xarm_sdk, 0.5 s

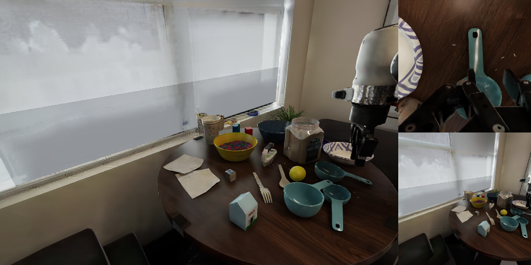R 349 -47 87, -3 4 -100, -37 93 5, 40. Camera 297 611 413, 69 -62 -38, -69 -72 -8
arm.set_servo_cartesian([348.8, -47.3, 87.4, 177.4, -1.1, -158.2])
arm.set_gripper_position(387)

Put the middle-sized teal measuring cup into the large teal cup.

arm.set_servo_cartesian([347.4, -55.7, 85.1, 179.8, 0.4, -157.0])
arm.set_gripper_position(385)
